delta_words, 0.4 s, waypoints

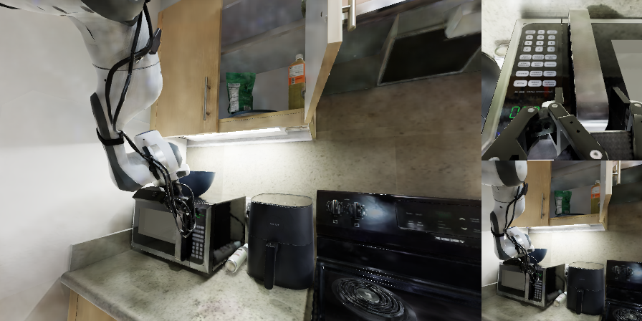R -225 173 693, 24 86 46, -89 0 45, 55. Camera 399, 0 -8 100, 100 -3 0

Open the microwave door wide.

R right 0 tipaway 0 close 43
